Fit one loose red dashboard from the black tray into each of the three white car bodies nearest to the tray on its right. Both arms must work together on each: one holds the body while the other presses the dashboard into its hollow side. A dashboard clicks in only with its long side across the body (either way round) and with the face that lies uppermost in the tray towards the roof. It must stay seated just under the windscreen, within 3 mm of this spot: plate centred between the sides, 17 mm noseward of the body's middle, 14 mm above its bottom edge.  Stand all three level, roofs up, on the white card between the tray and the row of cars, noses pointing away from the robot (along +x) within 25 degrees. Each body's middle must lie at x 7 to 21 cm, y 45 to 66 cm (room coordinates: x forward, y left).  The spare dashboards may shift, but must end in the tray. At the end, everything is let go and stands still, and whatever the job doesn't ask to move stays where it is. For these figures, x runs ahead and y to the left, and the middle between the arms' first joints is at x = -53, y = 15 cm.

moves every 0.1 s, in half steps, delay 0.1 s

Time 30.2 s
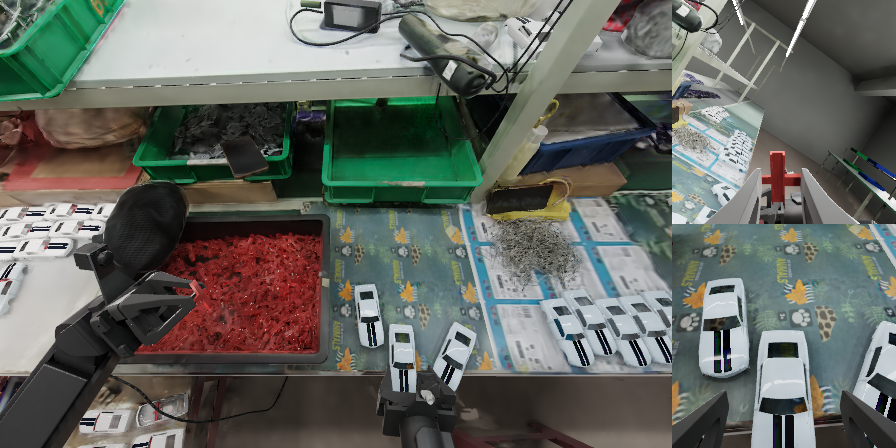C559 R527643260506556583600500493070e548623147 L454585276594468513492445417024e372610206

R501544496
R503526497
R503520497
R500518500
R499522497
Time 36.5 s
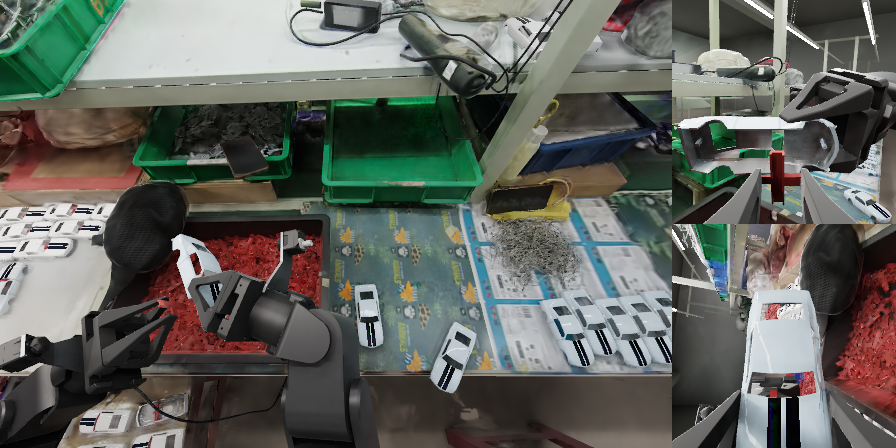C559 R452589279410522539530594514051e515615196 L443589273581470550552496414024e359626191

R486488492 L513496501
R492488493 L514498497
R496488494 L513498499
R496488494 L514498497
R496488494 L514498497
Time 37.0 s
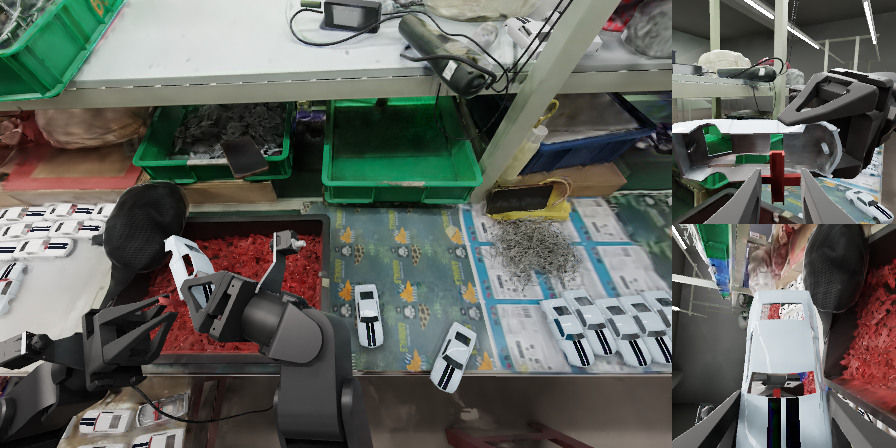C559 R451588279410522538529595514051e514616196 L443589274581470550552497415024e360626191

R496488494 L510498497
R497490497
R499494497
hold
hold
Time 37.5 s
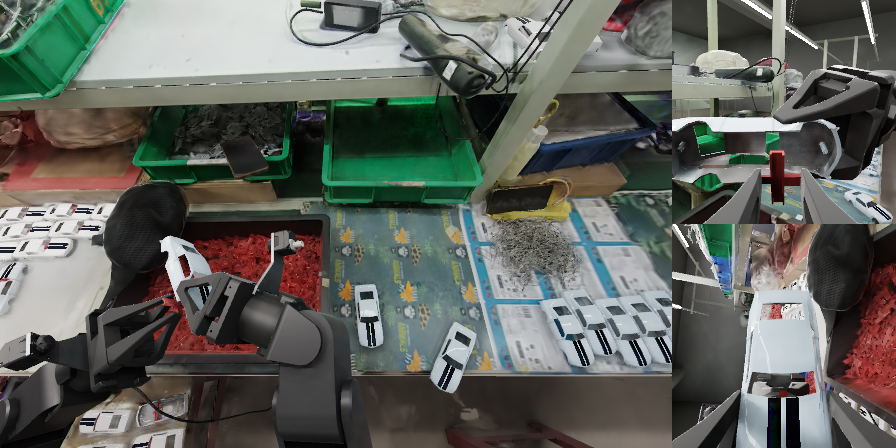C559 R450587278410521537528595515051e514616196 L445589273581469550552497414024e361626192

hold
L506498502
L510494506502498501490
L516492508
L520490510504500501490
L512496509
L510498508
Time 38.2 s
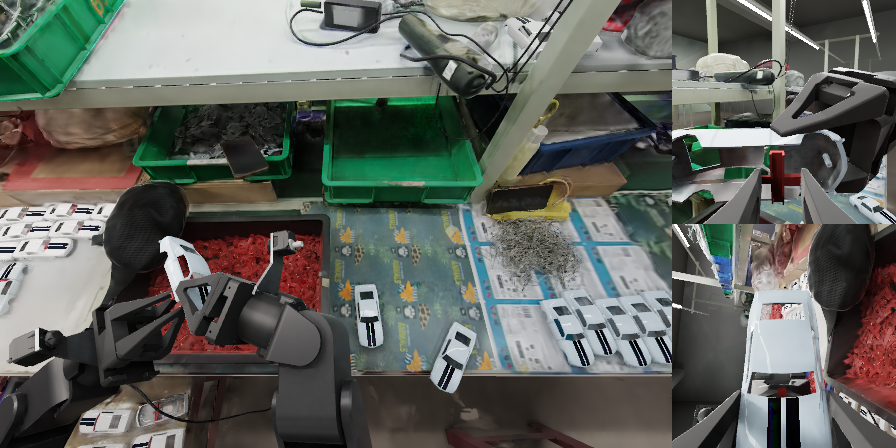C559 R450587278409521537528595515051e514616196 L448587275581469550552499415024e363625194

L510500508
L514498508
L514494508
L512494509
L512496507
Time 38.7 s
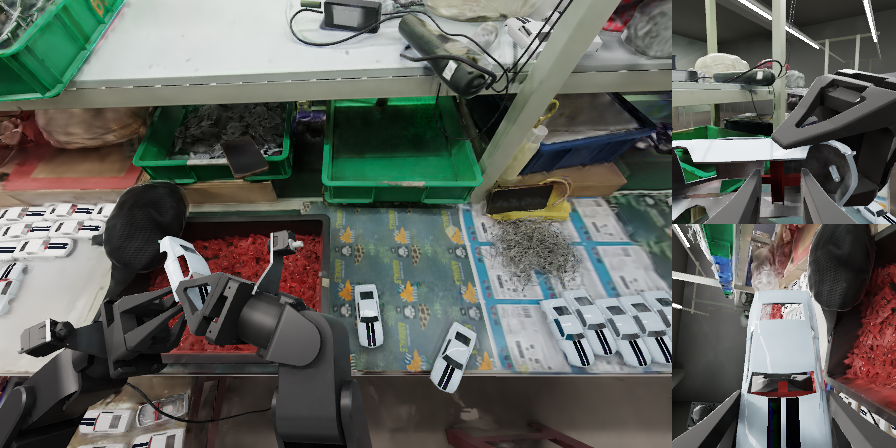C559 R450587278410521537528595515051e514616196 L450586277581469550553499415024e365623196

L509496506
L504498501
hold
hold
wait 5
L501500498499500502515
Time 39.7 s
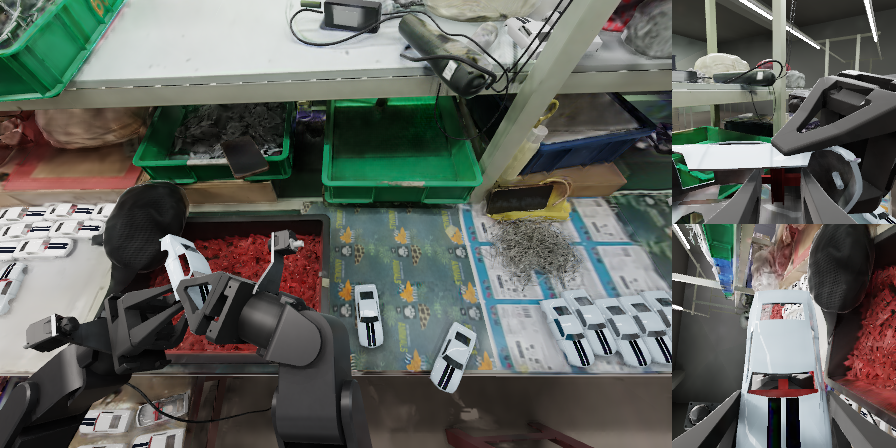C559 R450587278410520538528595515051e514616196 L452586278581469550553499415024e366622197

L497502497499500502515
L494500493500500500515
L493502491500500500506
L488506491
L487504489
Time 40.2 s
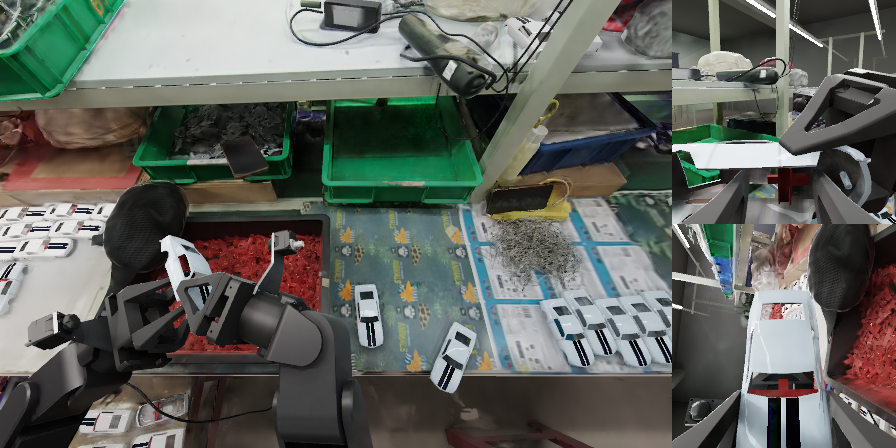C559 R450587278410521537528595515051e514616196 L451586279580470552554499416039e366622197

L485502488
L484504487
L481508488
L478510489
L479510494
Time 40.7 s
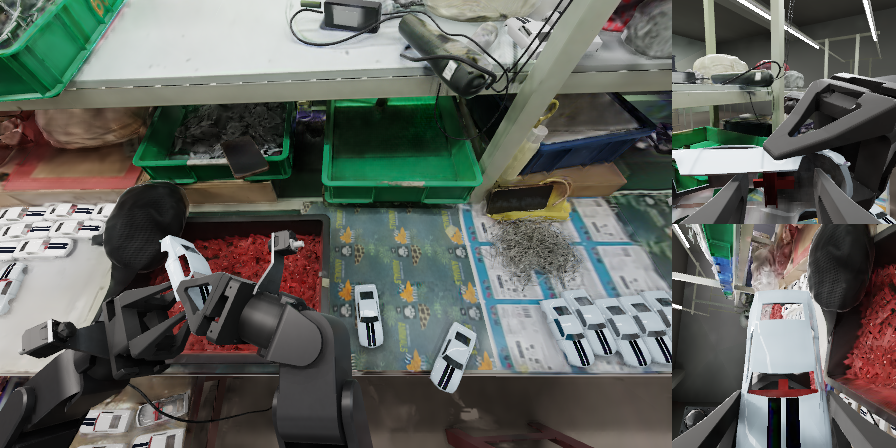C559 R450587278410521537528595515051e514616196 L452585276581469550552500415040e366623196

L479512498
L481510499
L481510499
L481510499
L481510499
L487510501
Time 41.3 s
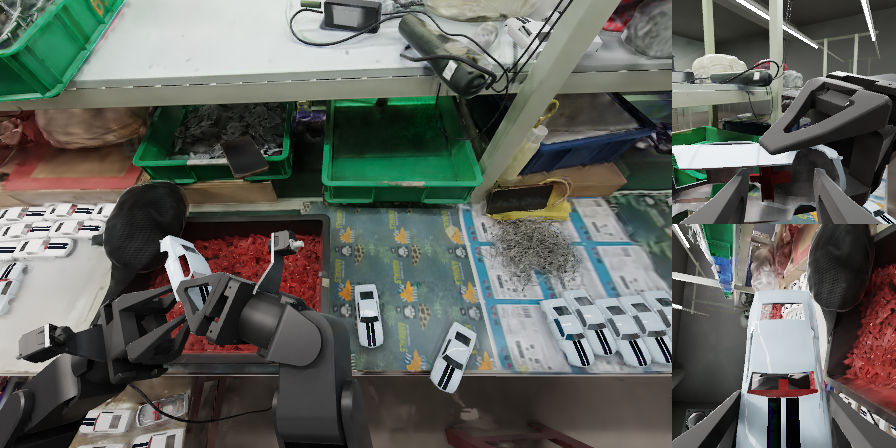C559 R450587278410521537528595515051e514615196 L451586276581470550552500415040e365623195

L494504500
hold
hold
hold
hold
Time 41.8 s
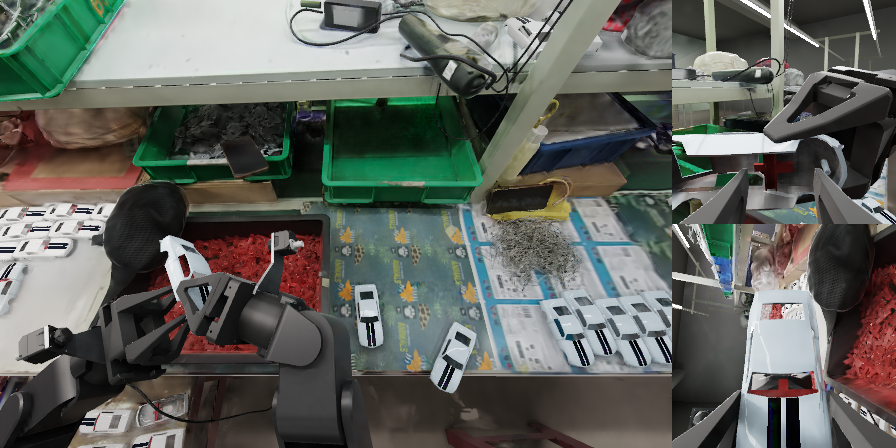C559 R450587278410521537528595515051e514615196 L450587275581470550552500415040e364624194

hold
L496500499
L491502494
L486504492
L484506492
L478506489
L475504488
R498502499508496497490 L465506486502502505533
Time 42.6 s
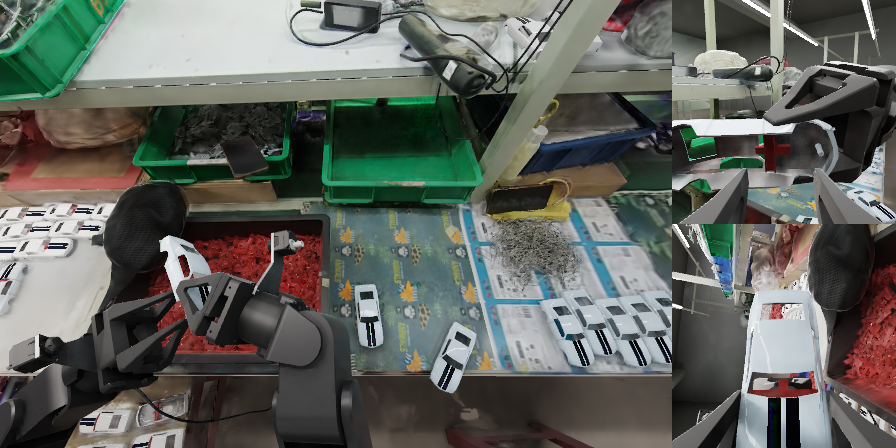C559 R450587278410521537528595515051e514615196 L447589273581470550552499415040e361625192

R498502499517492494490 L456508485501504509533
R499510497524488488490 L449506493501504513520
R504516501526488482490 L450504495500504515500
R506520502526488482490 L450500502501506520500
R514520503529488481490 L450494502501510524500
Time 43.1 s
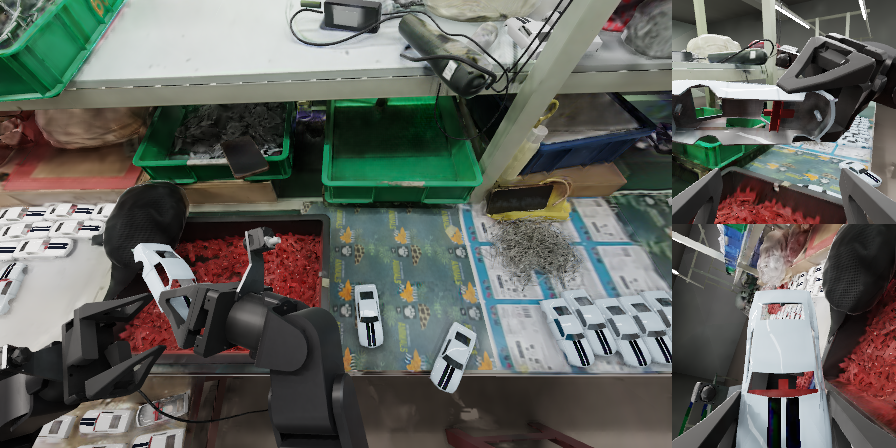C559 R446587275407519530530587538051e514615196 L436593269587480546547503412072e350624189

R516518504529488481490e530476501 L447488509501508526500
R513514505529488481490e530470505 L445490513502508527500
R513510505529488481490 L451504511499508525500
R512508507528488483490 L448506516498506527500
R510512506529488481490 L454500514498508527500
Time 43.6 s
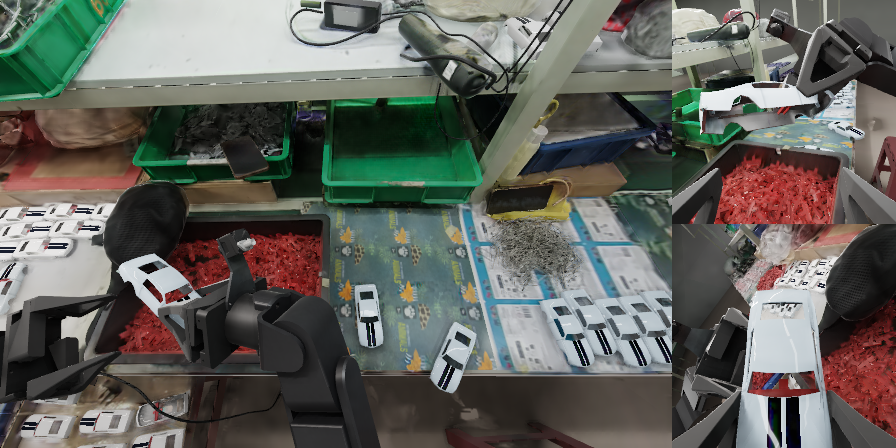C559 R445589274406524523533567566051e518611197 L424592268593499536536513408072e338613192

R512512507529490481490 L457496515499508525500
R512510507528488483490 L468496515499508525500
R515510506530488484490e520464510 L475498514499508525500
R513510510531490482490e522462511 L484494513499508525500
R517514507530490479490 L490490513499508525500
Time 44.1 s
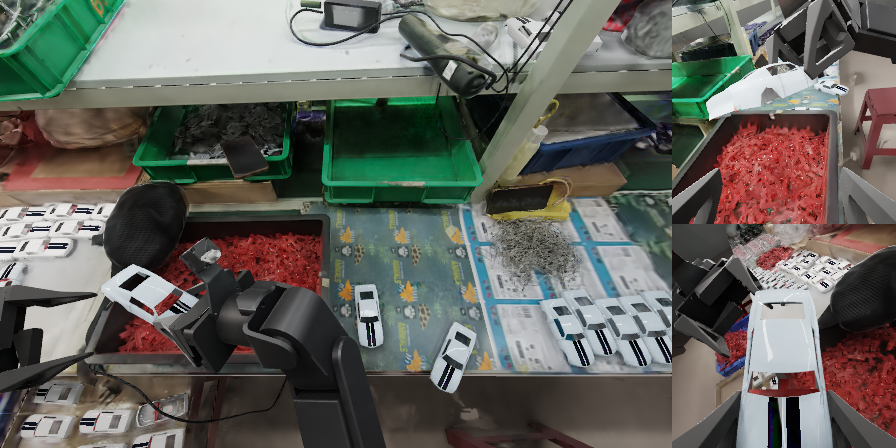C559 R443591272406531517529540587051e518606200 L416592269594521526522519404072e333600196

R512508507528488483490 L501488513500508528500
R510510506531488482490 L508486512499508525500
R508508507530488484490 L522484511499508525500
R507506505530488484490 L531484510499508525500
R506506507530488484490 L545478505499512523500
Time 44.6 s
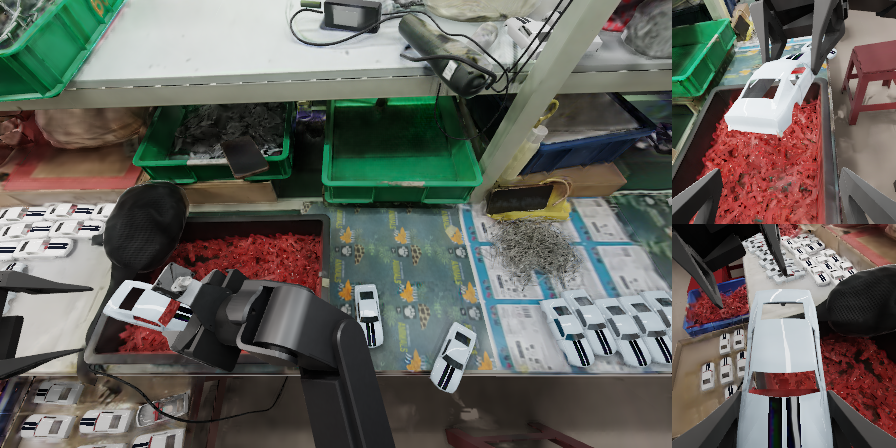C559 R443594272410540515520509598051e519600203 L416590270588544519511521403072e334586203

R501502503529486486490 L559476504499514523500
R497502503529486486490 L558478506499512525500
R496500500529484486490 L555476507499510525500
R499496504516492493490 L546498509500506515500
R505484509 L539516511
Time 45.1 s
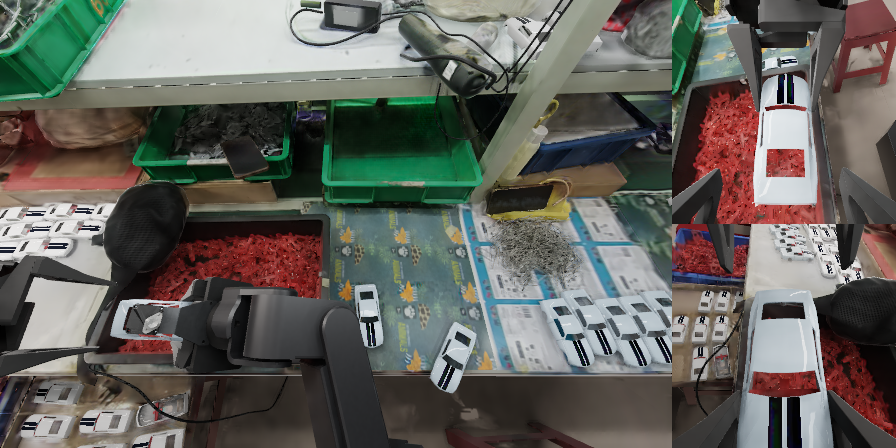C559 R442598270414550513504481598051e517597205 L427586270579561510496521402072e343573210

R510488508 L526530510
R508492507 L517524507
R508492507 L517516505
R508490507e513488499 L517512505
R507492505e513486499 L520514504
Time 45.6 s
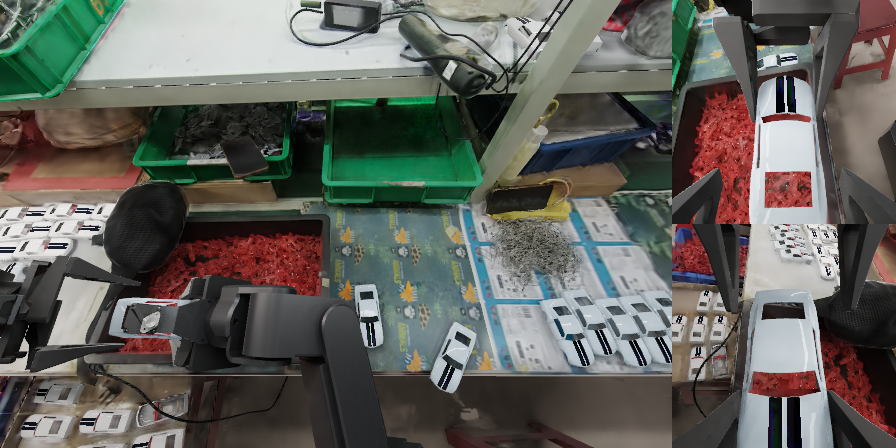C559 R441596271413548513504480598051e517597206 L431590271577562510495521402072e347573212

R509502504 L520514504
R510508502 L519512505
R506508500 L519512505
R503506499 L517512505
R501504498 L514508503
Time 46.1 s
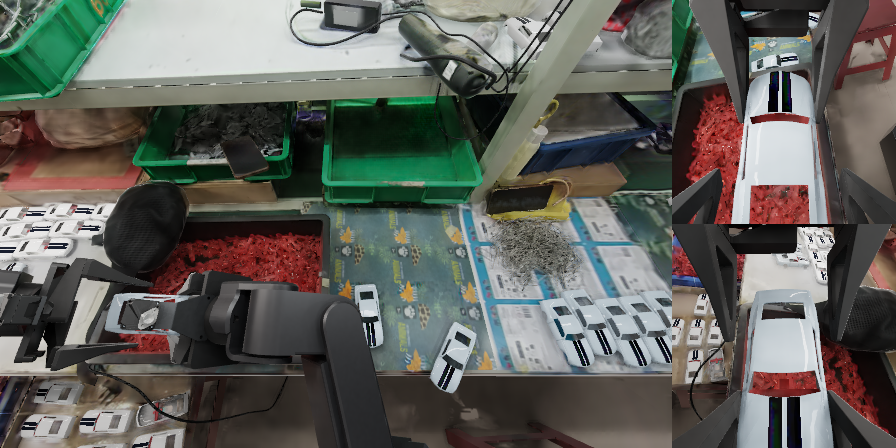C559 R442595271413548514505479598051e517595206 L433593271578562509495521402072e349575213

L509504504
L507502503
L509502504
L509502504
L508502501
L509500499
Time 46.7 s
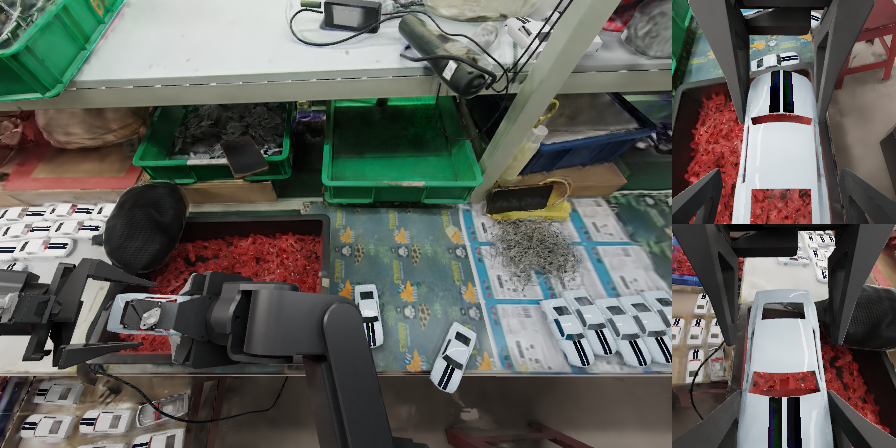C559 R442595272414548514505480598051e518595206 L434594272578562509495521402072e350576213

L504500500
hold
hold
hold
hold
L499500502500500500465
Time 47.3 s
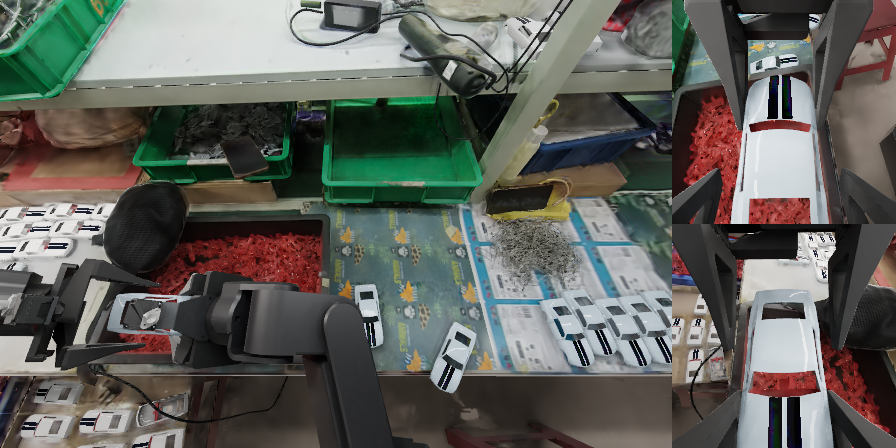C559 R442595272414548514505480598051e518595206 L435594272578562509495521402072e351576213

L500500500500500500465
L500500500500500500478
L501498498500500500488
L500498500500500500488
L501498498500500500488
R500500500500500500522
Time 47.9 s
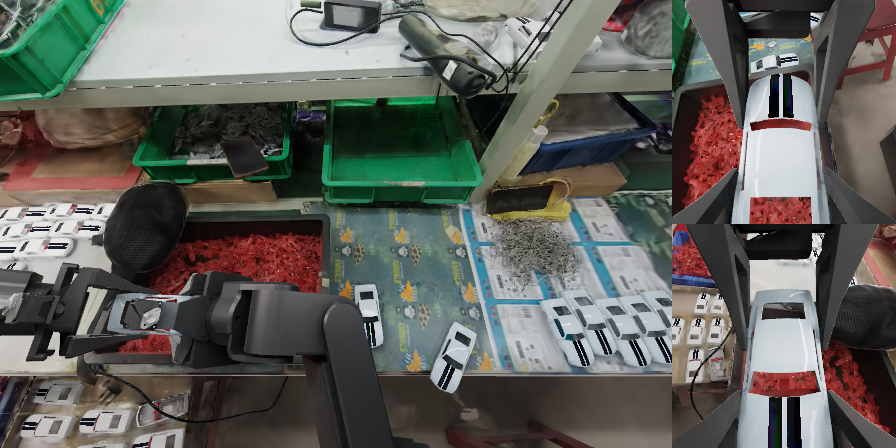C559 R442595272414548514505480598051e518595206 L435594272577563509495521402051e351576213

R500500500500500500522
R500500500500500500516
hold
hold
hold
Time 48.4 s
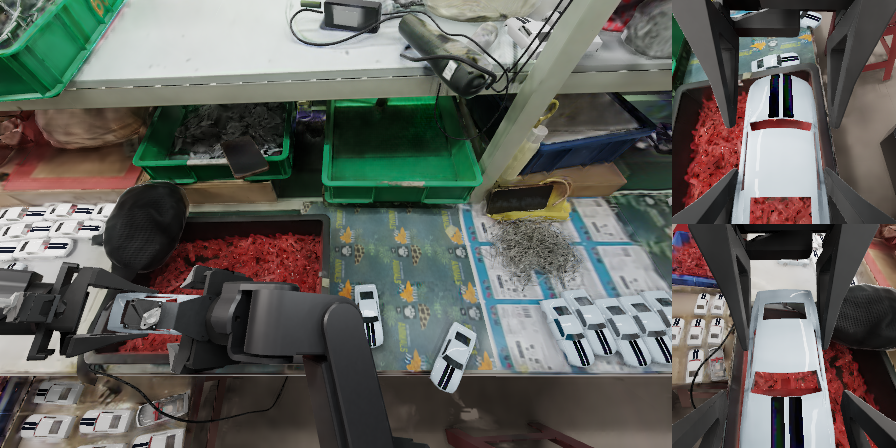C559 R442595272414548514505480598070e518595206 L435594272577563510496520402051e350576213

hold
R512494498 L480498501
R524488499500502500500 L463496501
R536488501500508500500 L444498501501494498490
R540486503500512500500 L419500505501486498490
R535492505497516501465 L413502496499480497490
R530502512497520501465 L421502493499476497490
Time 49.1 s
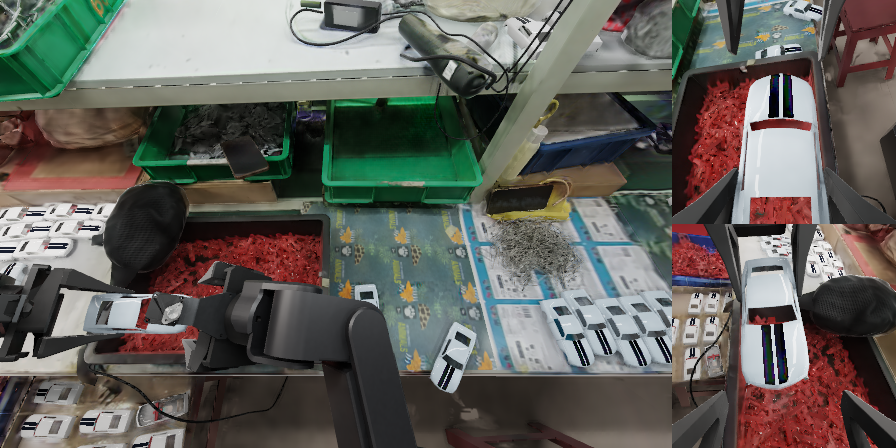C559 R450593273415549520512481597064e523594204 L424594272577562514502519402051e343577209

R521520517496526500479 L429504483501474496490
R521522523494532500500 L430506481500470494490
R510510508497518501500 L456504481501484496490
R510512513499518502500 L459502479501484496490
R515518527497530501500 L445502487502470494490
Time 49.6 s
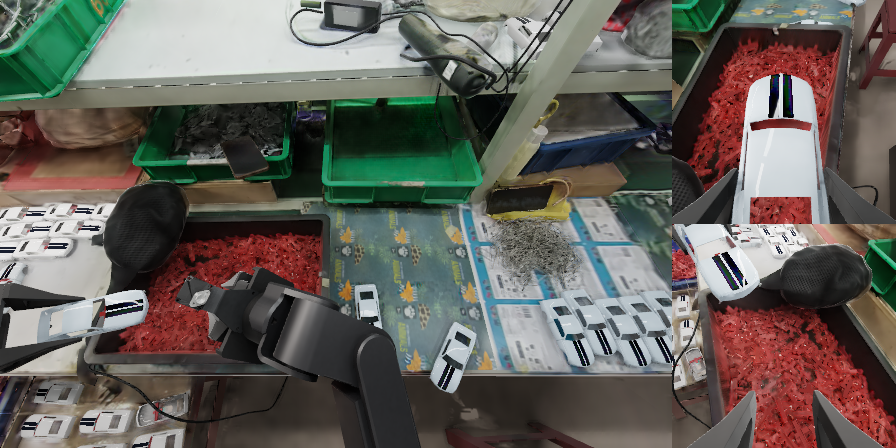C559 R455597278422550536534486593035e526600200 L407598271573561531527516405051e327584198

R508516512497520501500 L462500481503482497490
R503516510497518501500 L445510482500480500490
R508514524495530502500 L441504487500468496490
R501512513497518503500 L462500481503482497490
R494516510497516503500 L452510481503480499490
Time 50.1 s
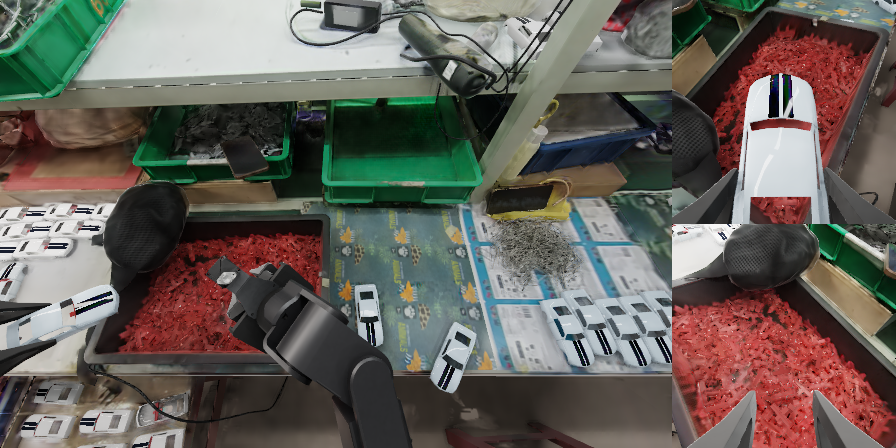C559 R461602285433553553557490582035e526605197 L395599269567558547549513414051e318589188

R498518523495530502500 L442504490501468496490
R491512512497518503500 L460502482503482499490
R488516508497516503500 L448506484502478501490e476518456
R501518524495528502500 L440504489501468496490e476522452
R493514512497516503500 L462502483501482496490
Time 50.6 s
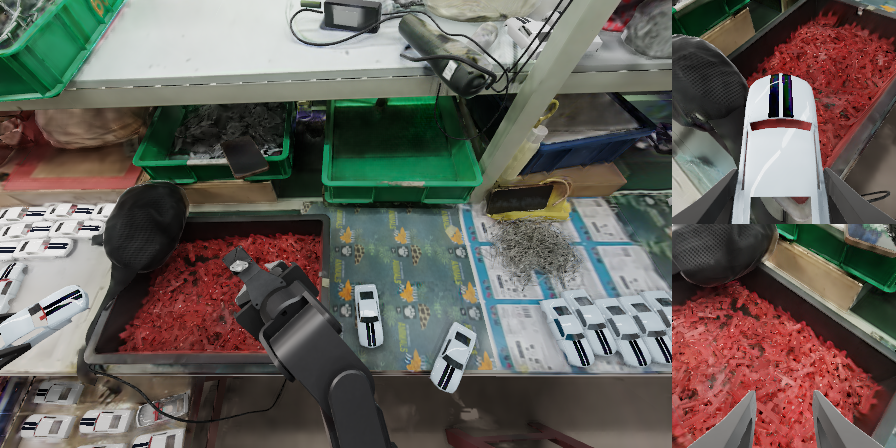C559 R464607291447555564574493567035e523609196 L383602268556556561569510428051e311593178

R489518513497518503500 L452508485502480501490
R503520525495530502500 L439504491501468496490
R489516513496516505500 L451502487500480500490
R489518513496516505500 L452512492499482502490
R506524524493528502500 L444514500503474499490
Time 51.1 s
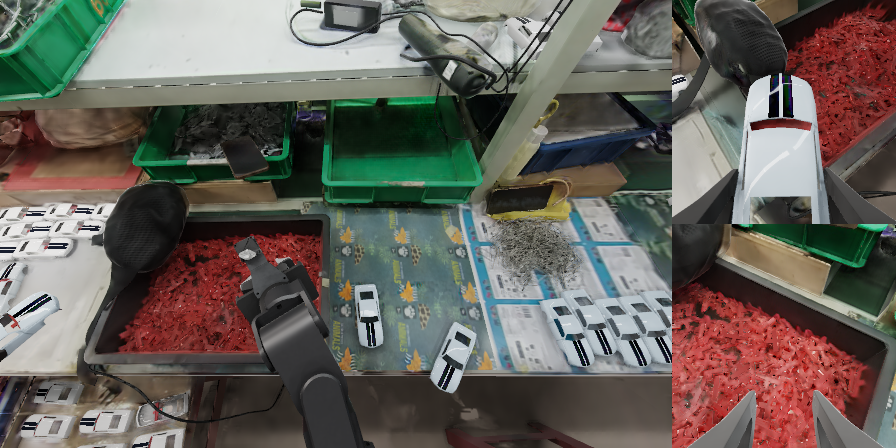C559 R466611296461558572586496550035e518613196 L370605265543557570583506444051e306596169

R496520516495520502500 L452512496503480499490
R492524516494518504500 L449524497500484500490
R502528522492526503500 L443520508501480498490
R499528519492522503500 L439524508500480500490
R493524519493520502500 L441528513500482500490e498514482
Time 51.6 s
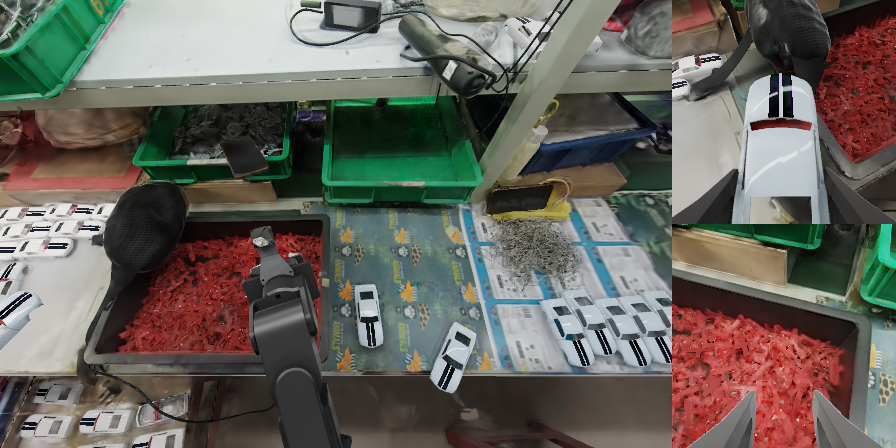C559 R470616301478560577596498529035e512614198 L360610266532555577591504459051e304598163

R498522521493524502500 L433536519500480500490e501518486
R496526522492522503500 L434540521499480497490
R493520523495520502500 L435544522496482499490
R495522524495522502500 L436542526498484499490
R493528523493522502500 L433546527498482499490
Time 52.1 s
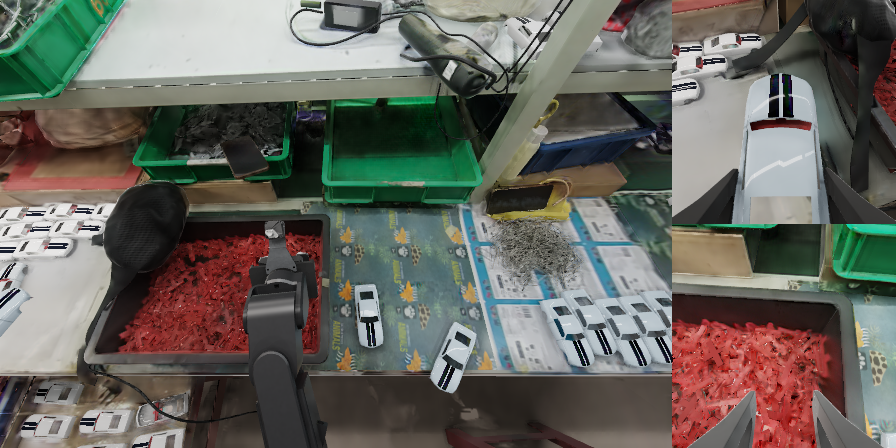C559 R473622306495564576600500507035e505614201 L345619270521555580596503473051e304600160

R488522515495512502500 L457538517498488499490
R486524514495512502500 L463538518498490499490
R495530517496520500500 L454540525500488500490
R487540521493522502500 L441550529499484497490
R482530514493514502500 L458538520498488499490
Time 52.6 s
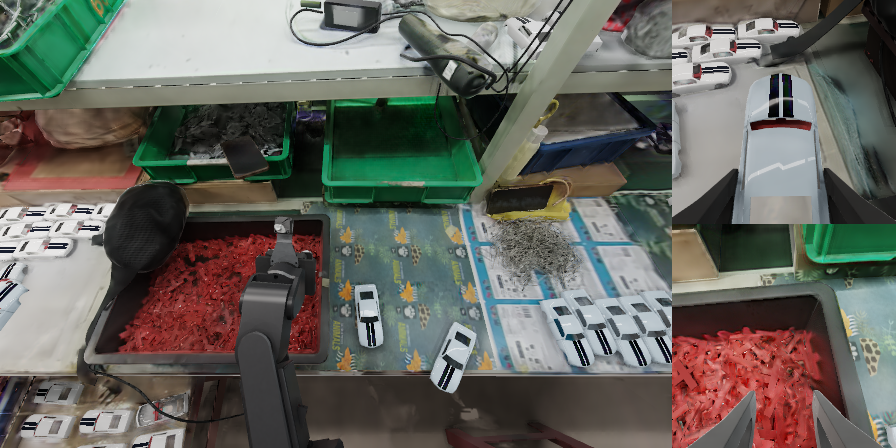C559 R475629311508567574599500489035e498612204 L333628275513555582599502483051e305602161

R484536513493516502500 L460538519498490499490
R495542519495522502500 L456542524498490499490
R488554519490524503500 L447554526496486499490
R484538509490512503500 L444552527498486499490
R483520500492502503500 L450552528500488500490
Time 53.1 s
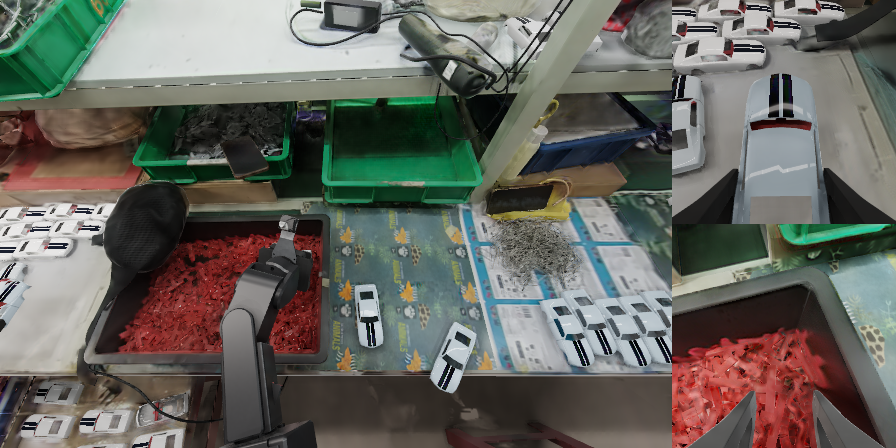C559 R475638315521569570596499472035e488606209 L321639280506556583600500493051e308604164

R492506499 L464546520498490499490
R490504498 L475546514498492499490
R493504497 L482538514
R492504499 L485536511498496499490
R494502500 L488526508e515514512
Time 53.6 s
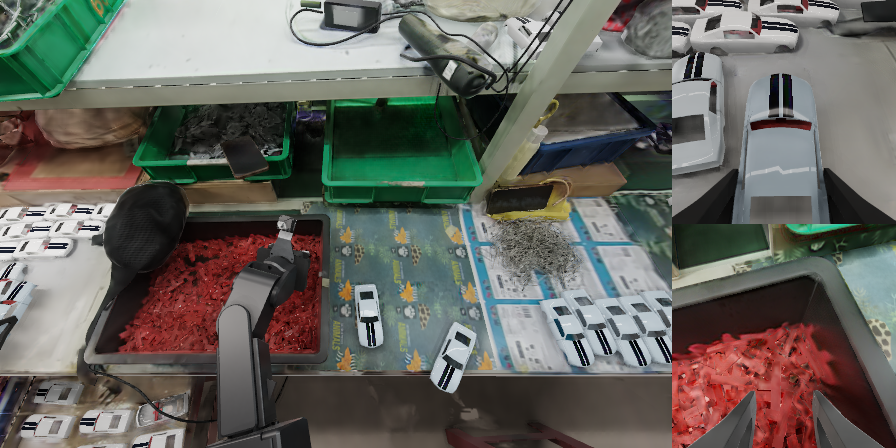C559 R474639315521570568596499471035e486605210 L314650283501556583600499499051e311607168

R494504498 L494518509e513512510
R494502500 L503516510
R494498500 L499518504
R494500500 L499514504
R494500500 L500514504
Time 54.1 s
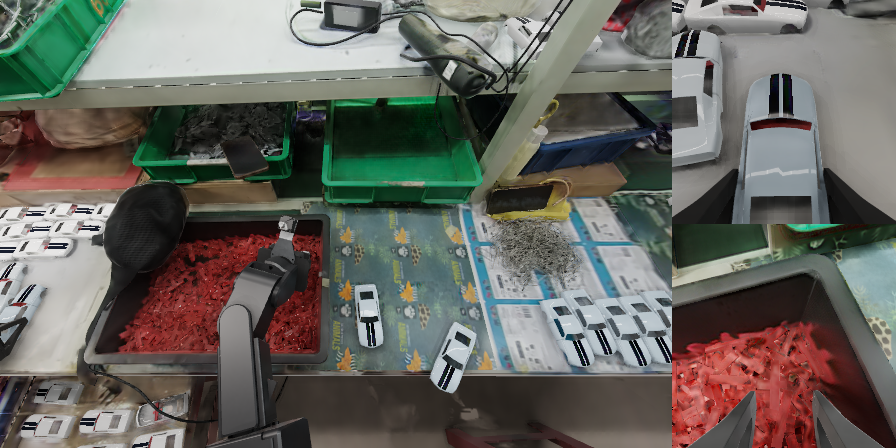C559 R475639315521570568596500471035e486605210 L313655284501557582600499500051e313609169

R496500500 L502516505
Re507492505 L501518503
Re507490505 L502520501
R510492502501500492500 L502514501
R512492503 L502512501
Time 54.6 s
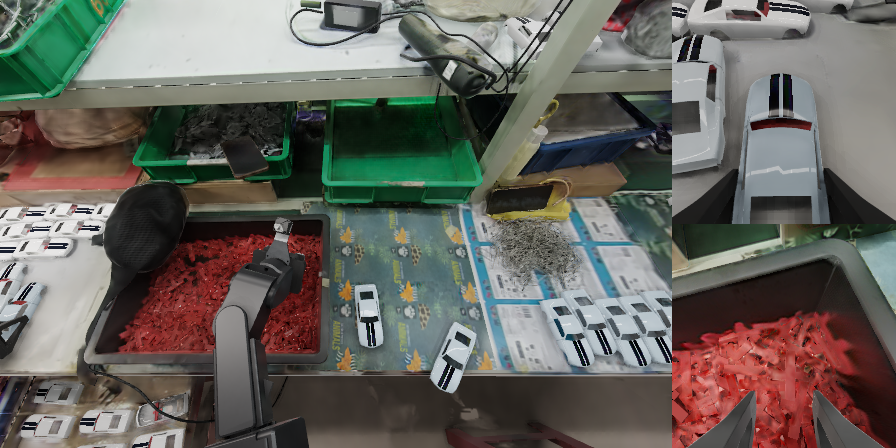C559 R472640315518571568596501472035e486605210 L312656285501555584600499500051e314609170

R507494503 L502512501
R506498500 L502510501
R507502498 L502510501
R505504498 L503510499
L503510499
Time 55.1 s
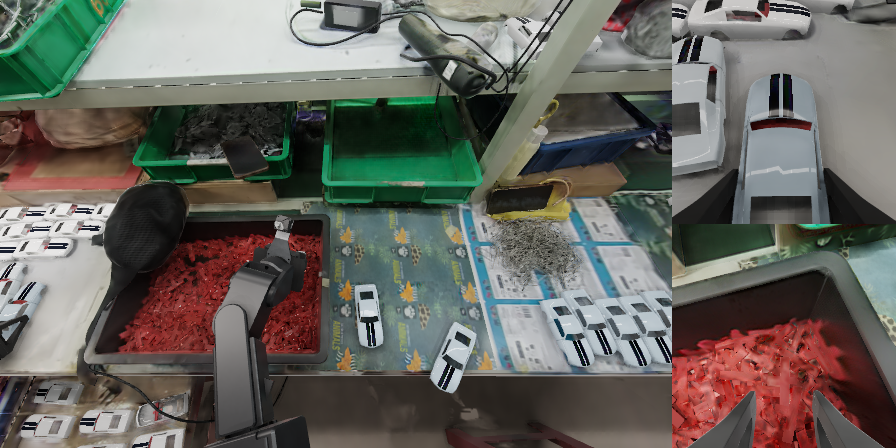C559 R473639315520571568596500472035e486604210 L312656285500555584600499500051e314609170

L503510499
L503510499
L503510497
L503510497
L503510497
R499510502 L503504497
R499518502 L503498497
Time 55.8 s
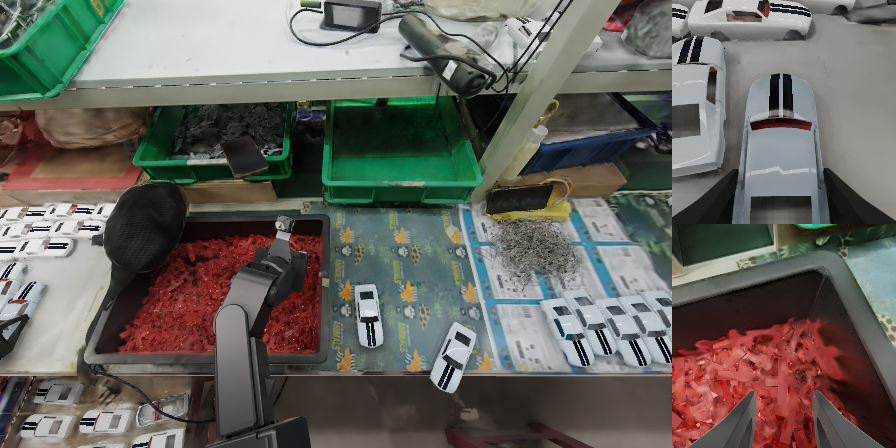C559 R473639315520570568596500471035e486604210 L312656286500555584600499500051e314609171

R500530500 L503498497497500501514
R493534502499502502500 L503500497500500500513
R494534500 L503494497502500501509
R484532498 L504486495
R478520500 L504476495
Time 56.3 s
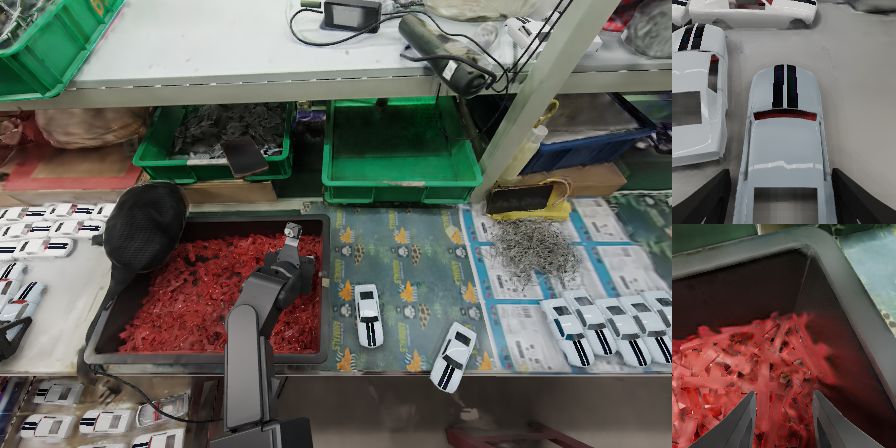C559 R476646316523570568595499469035e486603211 L312657285499557582600499502062e314609170

R480512501 L504470491
R482506502 L503466488
R482506502 L498462488
R480506501 L490460494
R481506499 L491462496
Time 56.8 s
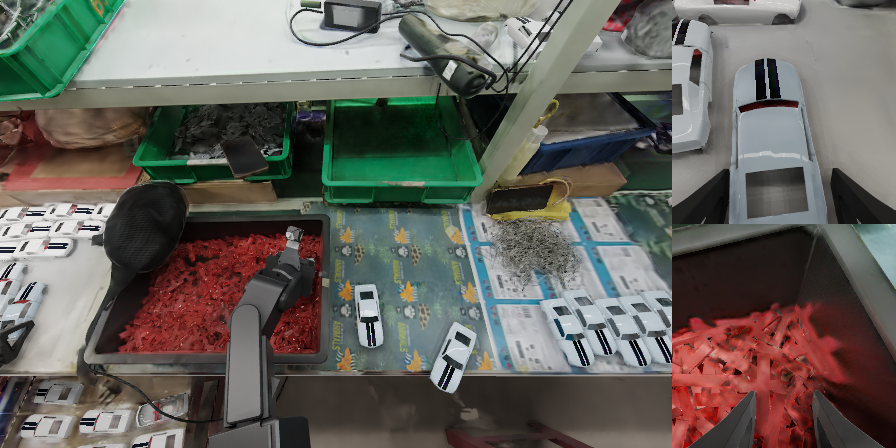C559 R476649316523570568595499469035e485602211 L315656282500558581600499500062e313610168

R481506499 L494466493
R481508499e489490506 L493466491
R482510497 L490464492
R486512497 L491464494
R488506497 L493470497
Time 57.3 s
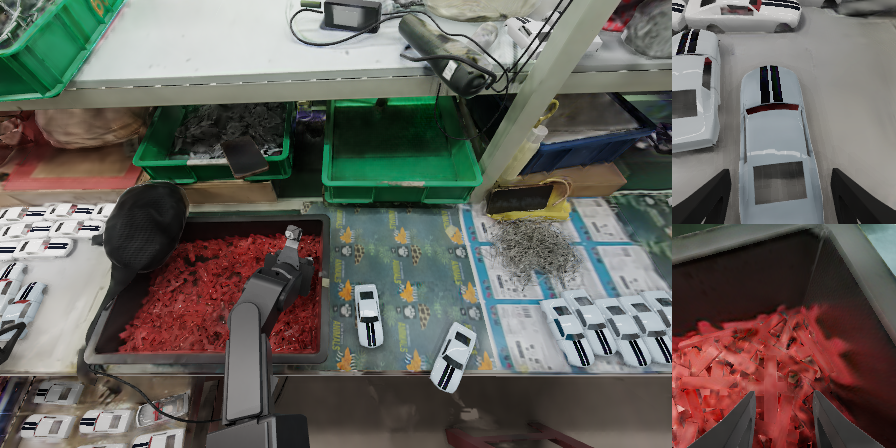C559 R475649316522570568595501469035e484601212 L315653281500558581600499500062e312609166

R489510496 L493476497
R488506497 L492478499
R488506497 L492478499
R488506497 L492478499
R488504497 L492478499
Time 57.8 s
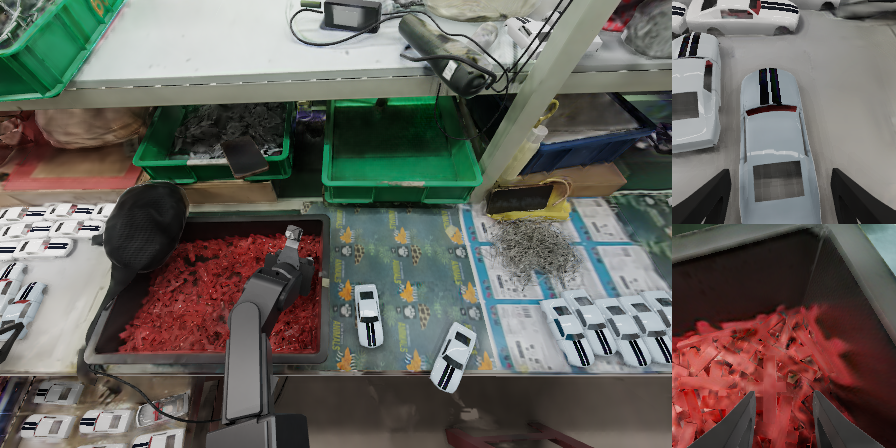C559 R475649316522570568595501469035e484601212 L315652281500558582600499500062e311609165

R490504498 L492484499
R490502498 L496492500
R490502498 L500498500
R494502498
R494502498
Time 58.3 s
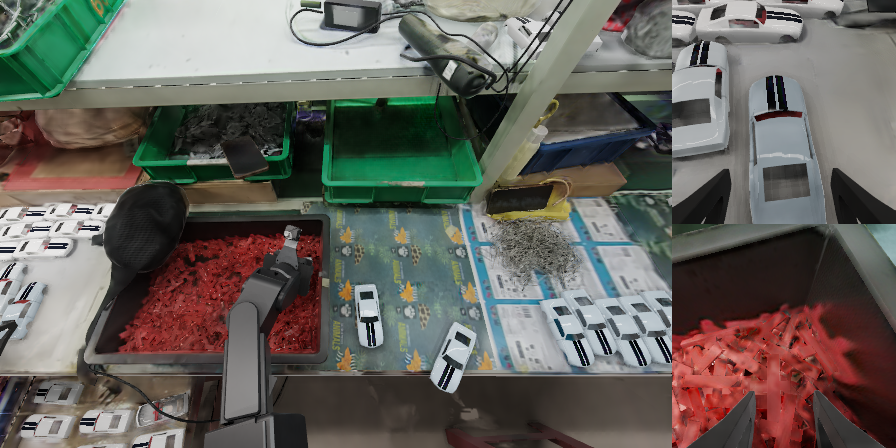C559 R475649316522570568595501469036e484601212 L314649280500557582600499500062e310608164

R494502498
R496504499
R498504499
hold
R505502498498502499464
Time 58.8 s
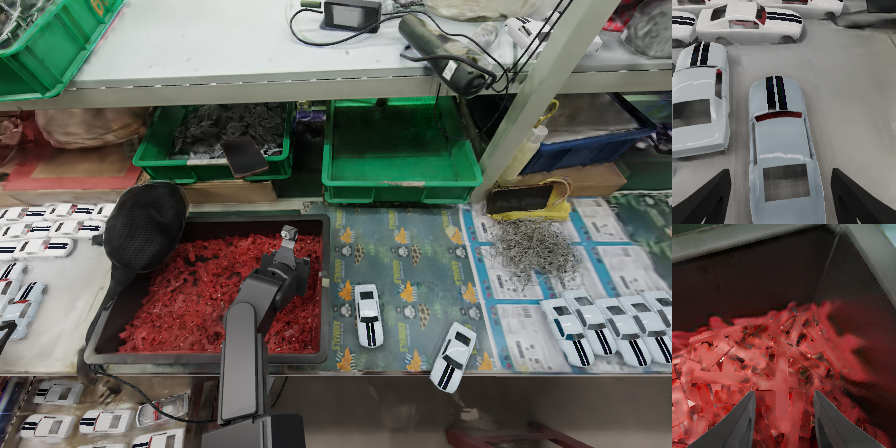C559 R473649316521570569595501470036e483601212 L314649280500557582600499500062e310608164

R509502499498502499464
R506502500500502500478
R506502500501502498494
R506502500498502499494
R507502498498502499494
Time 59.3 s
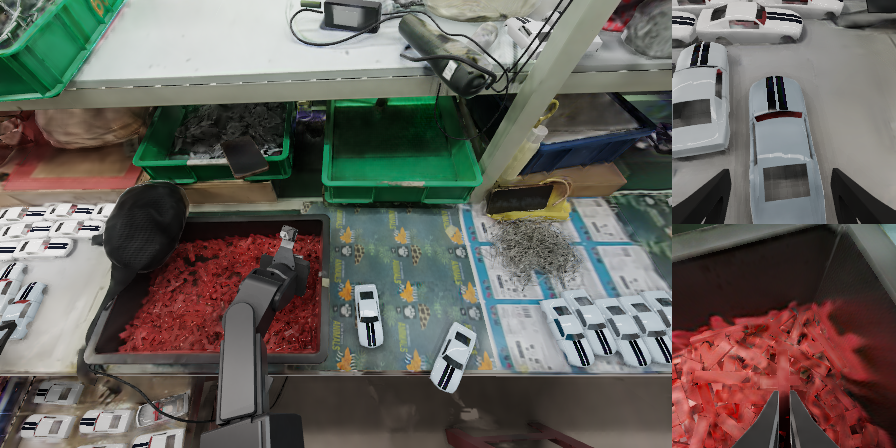C559 R473649316521569569595501470007e483601212 L314649280500557582600499500062e310608164

R507486498 L508476490
R507472498 L514452482501502498500
R504452500506496502494 L534418475504508495476
R507432503509494504494 L546402471505510493476
R517422507514494503494 L562412475507516492487
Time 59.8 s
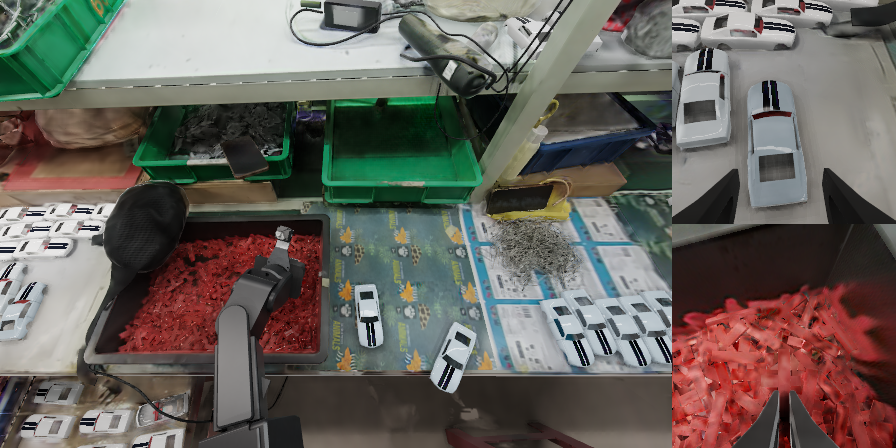C559 R470647314518574565596502471006e484603211 L316640276503558582600496500044e307606160

R510426506516492504494 L564430480508516490500
R503436503515492506494 L557448481506514490500
R501448496512490507494 L559454482505514487500
R503450493513488510494 L560452483505516487500
R506448491515488512494 L565454483506518485500
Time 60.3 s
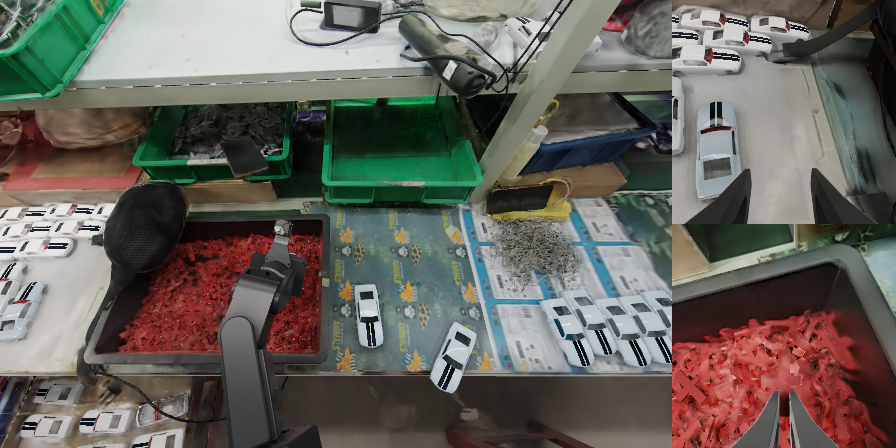C559 R470636312508570571597509479006e492609207 L330625271519553583598485487037e304604155

R509460495510494508494 L541472488506512491500e506514496
R509460495511492511494 L539474489505510493500e508516497
R502456490514488514494 L552468488503512486500
R508454484516488515494 L575460484505518483500
R512464492511492511494 L555472492506512490500
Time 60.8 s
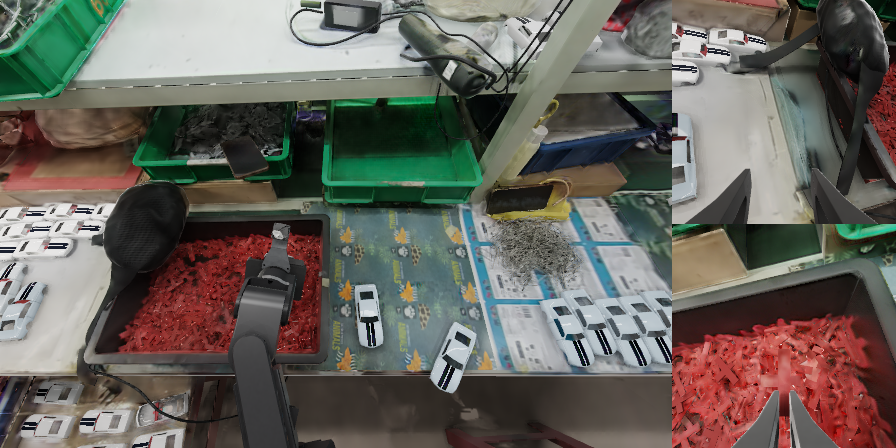C559 R467631309493565575598520491006e497614203 L340616267533548581594476477037e304605153

R509460493511492511494 L557476492505512487500
R503454488513486516494 L565474489505516483500
R507454481515484517494 L577466490507520483500
R512456481515486517494 L578468492505520481500
R510452480516486519494 L579464495506520479500
